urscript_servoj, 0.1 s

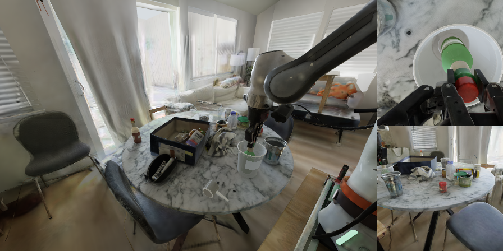R joints 9 -28 -10 -165 -7 138 -4, 333 3 163, -1 0 -100, -15 99 0, 28. Camera 102 508 503, 72 -54 -44, -61 -79 -4
servoj([0.1582, -0.4924, -0.1732, -2.8879, -0.1149, 2.4084, -0.0732])
rq_move(173)

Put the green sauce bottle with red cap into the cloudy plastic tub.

servoj([0.1520, -0.5087, -0.1707, -2.9150, -0.1280, 2.4297, -0.0704])
rq_move(254)
